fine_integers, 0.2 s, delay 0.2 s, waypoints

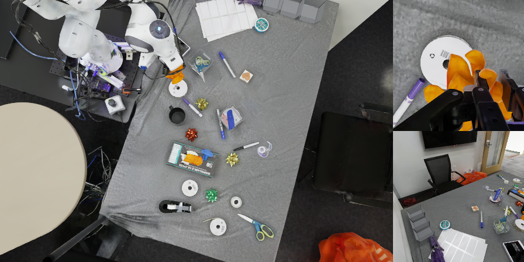R 342 17 174, -1 -1 -100, -12 99 0, 19. Camera 601 -371 1312, -4 12 -99, 96 30 0
34152,1658,17388,1912,-31251,71,1899

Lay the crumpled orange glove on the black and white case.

31291,7312,17652,1579,-31238,14,3
